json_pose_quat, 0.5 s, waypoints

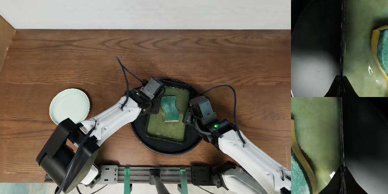R 252 -157 59, 46 6 -88, -19 -97 -17, 3. L 285 22 63, 25 -19 -95, -18 -97 15, 3. Camera 63 36 789, 34 1 -94, 1 -100 0
{"right": {"position": [0.252, -0.157, 0.059], "rotation": [0.061, -0.964, 0.112, -0.234], "gripper": 0.003}, "left": {"position": [0.285, 0.022, 0.063], "rotation": [0.085, 0.984, -0.079, 0.133], "gripper": 0.003}}

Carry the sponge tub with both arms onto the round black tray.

{"right": {"position": [0.244, -0.157, 0.043], "rotation": [0.060, -0.969, 0.105, -0.214], "gripper": 0.000}, "left": {"position": [0.275, 0.021, 0.044], "rotation": [0.095, 0.986, -0.076, 0.110], "gripper": 0.000}}
